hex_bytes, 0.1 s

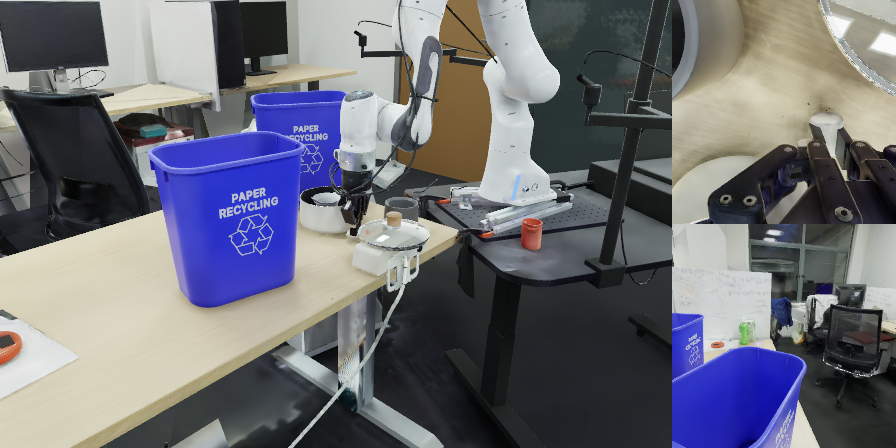R 47 564 1269, -1 100 0, -43 -1 -90, 15. Camera 593, 0 40 92, 100 1 0

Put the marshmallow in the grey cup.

8237D96EC7F881B7B5FEF
